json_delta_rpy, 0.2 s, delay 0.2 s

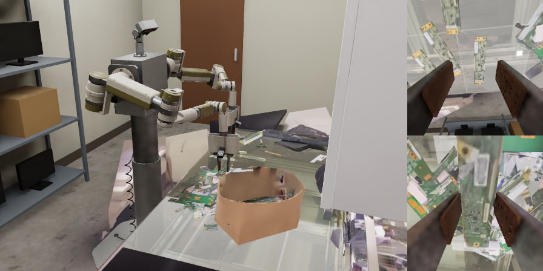R 469 -80 130, 6 -7 -100, -100 1 -6, 38. L 383 331 145, -2 0 -100, -8 -100 0, 50. Camera 950 -1676 906, -32 88 -34, 94 34 0

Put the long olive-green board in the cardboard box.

{"right": {"position": {"x": 20.8, "y": -7.5, "z": 36.2}, "rotation": {"roll": 0.4, "pitch": -1.4, "yaw": 1.0}, "grip": 0.30}}
